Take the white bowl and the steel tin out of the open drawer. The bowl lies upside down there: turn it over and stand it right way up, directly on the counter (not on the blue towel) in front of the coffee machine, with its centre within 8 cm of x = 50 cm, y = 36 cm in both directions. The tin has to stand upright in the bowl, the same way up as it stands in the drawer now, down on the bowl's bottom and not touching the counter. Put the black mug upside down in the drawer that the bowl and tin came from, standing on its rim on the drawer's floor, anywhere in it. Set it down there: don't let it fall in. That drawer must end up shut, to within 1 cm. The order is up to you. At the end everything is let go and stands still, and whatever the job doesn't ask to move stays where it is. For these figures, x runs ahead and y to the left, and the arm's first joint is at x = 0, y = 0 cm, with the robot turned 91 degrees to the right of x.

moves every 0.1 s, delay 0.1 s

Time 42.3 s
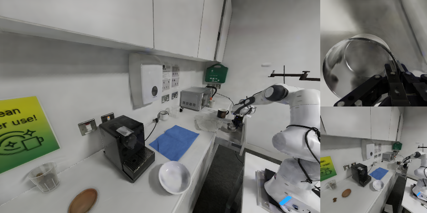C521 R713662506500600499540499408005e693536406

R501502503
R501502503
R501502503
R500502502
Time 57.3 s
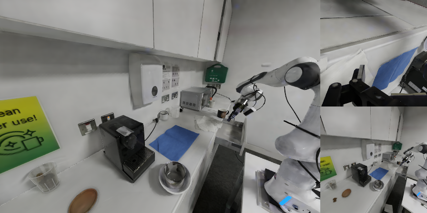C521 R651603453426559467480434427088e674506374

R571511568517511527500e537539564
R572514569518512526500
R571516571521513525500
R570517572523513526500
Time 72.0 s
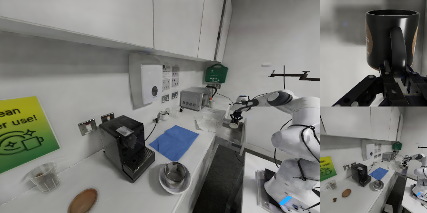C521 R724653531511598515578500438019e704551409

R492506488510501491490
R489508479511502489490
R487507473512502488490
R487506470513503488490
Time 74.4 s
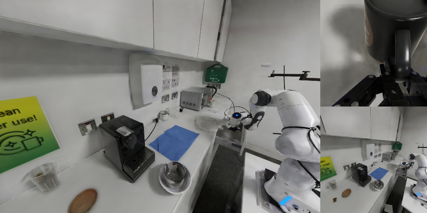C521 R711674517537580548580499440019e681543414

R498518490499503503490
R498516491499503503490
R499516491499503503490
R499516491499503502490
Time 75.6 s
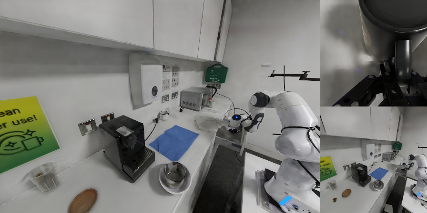C521 R711680514536581546578500438019e681545415

R500496502500500500521
R500496502500500500521
R500496502500500500514
R500496501500500500505
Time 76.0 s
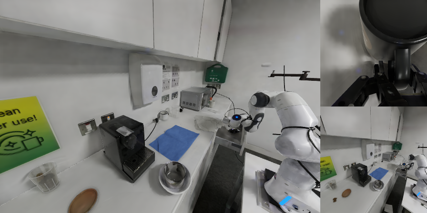C521 R711679514536581546578500438040e681545415

R500497501
R500498500
R500498499
R500498499
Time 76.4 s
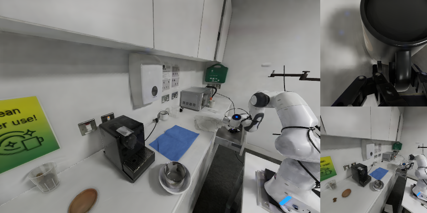C521 R711679514536581546578501437040e681545415

hold
hold
R500500498
R496491494
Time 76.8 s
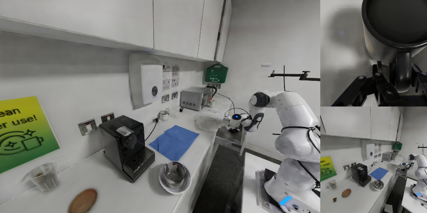C521 R711678515536581546578500438040e681545415

R493483490
R491469485499500501500
R489458482497500502500
R491451482494500504500
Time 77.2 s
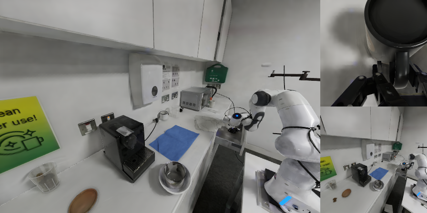C521 R709673514535582546579501438040e681540412

R494459483494500504500
R496457482492500505500
R499471482492500504500
R501466481490501505500
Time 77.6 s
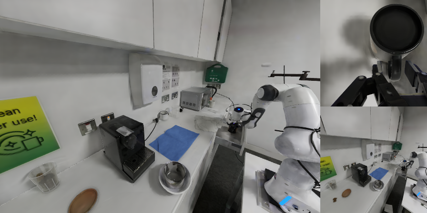C521 R708659513531585542578502438040e683531405

R501459481488501507500
R503456483489508509500
R506455484491515510500
R514463480494524512500
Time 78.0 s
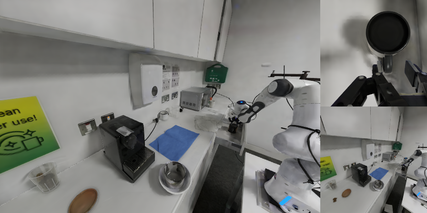C521 R710647511526591532574503433040e688524397

R520471476495531515500
R529481472497536519500
R536487469498539521500
R541493468499540523500
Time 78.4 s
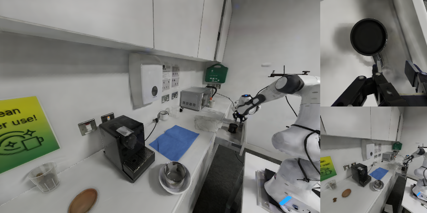C521 R717639504518596522547511413040e691519391

R542498468499541524500
R539503469500541525500
R537506472500541526500
R533511476501541526500
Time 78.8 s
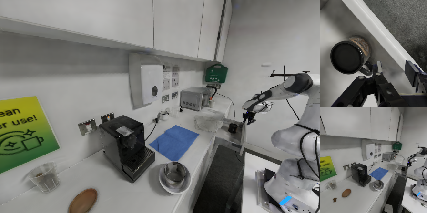C521 R731639494502598518506518402040e698519386

R530516480501541527500e529511492
R524524486502539528500
R519529491502537529500
R510532500502533527500
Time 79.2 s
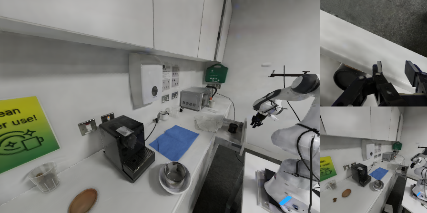C521 R741644487485596523464516408040e705521382

R504532507502530526500
R496530515502524523500
R492527520502520521500
R491521521502516517500
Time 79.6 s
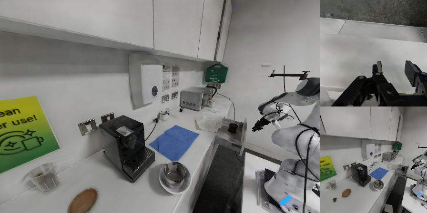C521 R741654486470591530440507420040e713526383

R493516521501513513500
R497509517501509509500
R500503514501506506500
R502500512501505504500
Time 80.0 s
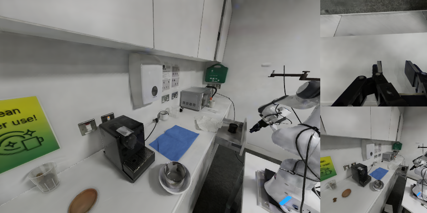C521 R738658488465588533434501425040e716530384

R503499510501504503500
R502499509500503503500
R502500509500503502500
R502500507500502502500
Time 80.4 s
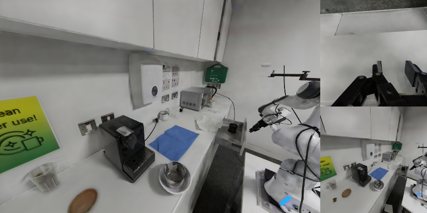C521 R738657490464587534432501427040e717531384

R502501504
R501501502
R501501499
hold
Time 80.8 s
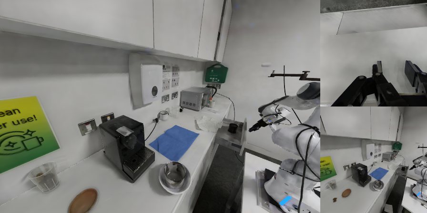C521 R739658491464586535431500428040e718532384

R499500498
R498499498
R499499498
R499499498
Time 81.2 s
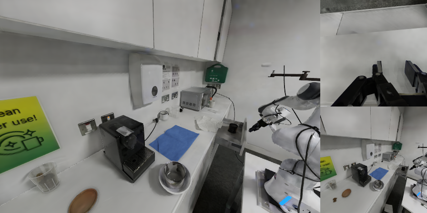C521 R739658491464586535431500427040e718533384

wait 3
R494500504
R489501508
R483502513
R480504516
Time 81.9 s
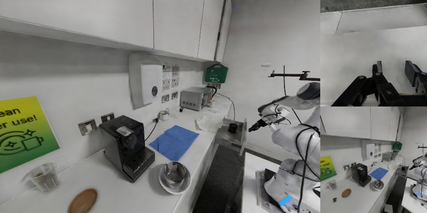C521 R736657493463586534432499427040e718533385

R474506522502501501500
R470507527504501502500
R462508535506501505500
R453509542508502507500
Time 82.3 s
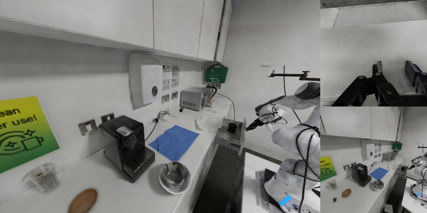C521 R731658496462586535432499426040e718534386

R447510547509502508500
R445511550509502509500
R445511550509501509500
R447511549510501509500
